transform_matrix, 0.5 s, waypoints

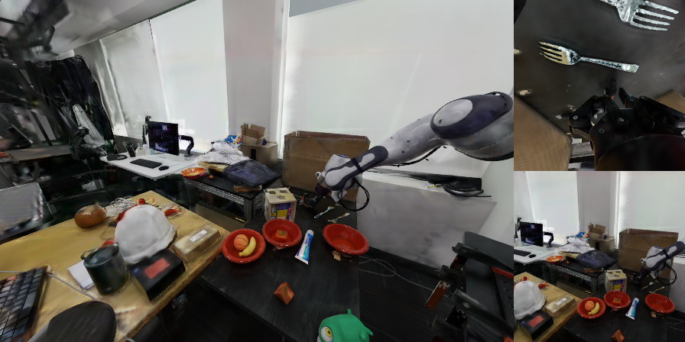R 714 -253 25, 26 8 -96, -9 99 6, 30. Camera 324 527 565, 70 -62 -36, -66 -75 1
matrix: -0.962 -0.087 0.260 0.714 -0.068 0.994 0.082 -0.253 -0.266 0.061 -0.962 0.025; gripper: 0.030

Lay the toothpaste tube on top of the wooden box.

matrix: -0.962 -0.082 0.259 0.715 -0.063 0.995 0.081 -0.251 -0.264 0.062 -0.962 0.023
